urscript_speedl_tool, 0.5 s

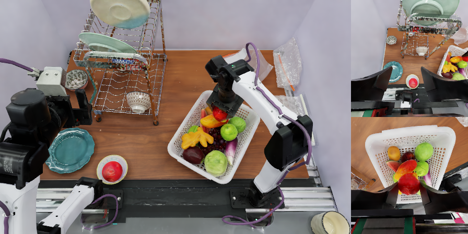R 181 777 460, 18 96 21, 82 -3 -57, 58. L -284 566 355, 0 42 91, 100 1 0, 86. Camera 954, 1 87 49, 100 -1 0

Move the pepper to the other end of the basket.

speedl(in_tool([0.049, -0.043, 0.051, 0.14, 0.05, -0.38]), a=5) # right
rq_move(202) # right
speedl(in_tool([0.000, 0.000, 0.000, 0.00, 0.00, 0.00]), a=5) # left
rq_move(0) # left
